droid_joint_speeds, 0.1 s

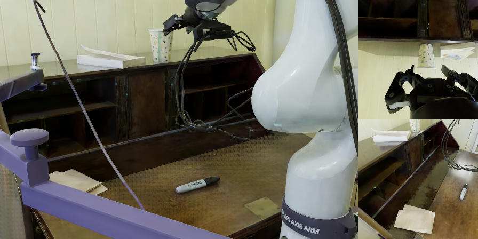R joints -24 7 15 -111 87 171 -94, 728 -173 353, 88 3 -47, -4 100 -2, 88. Camera -390 557 468, 79 -53 -30, -55 -83 0

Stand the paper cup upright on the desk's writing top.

[-0.02, 0.00, 0.00, -0.01, -0.07, -0.05, 0.07, 0.00]
